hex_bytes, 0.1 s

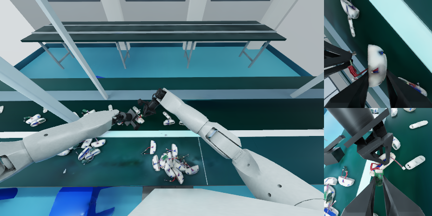R -131 651 402, -62 73 -29, -22 19 96, 17. L -196 682 394, 34 83 44, -64 55 -54, 38. Base. Head 0 54. Camera 791, 0 81 58, 100 0 0

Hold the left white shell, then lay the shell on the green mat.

81B80B7C28127D47E6D5A8077C97F888776E79CFFF800800800800800
